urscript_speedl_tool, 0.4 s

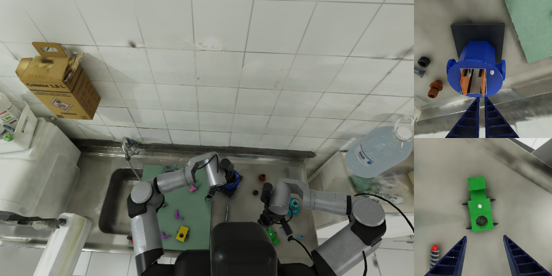R 266 1106 148, 6 96 -29, -89 -8 -45, 52. L 82 1034 367, 22 95 21, -84 7 54, 9. Camera 1170, -1 88 48, 100 1 0

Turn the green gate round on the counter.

speedl(in_tool([0.006, -0.002, 0.018, 0.08, -0.03, -0.07]), a=5) # right
rq_move(127) # right
speedl(in_tool([0.000, 0.000, 0.000, 0.00, 0.00, 0.00]), a=5) # left
rq_move(233) # left
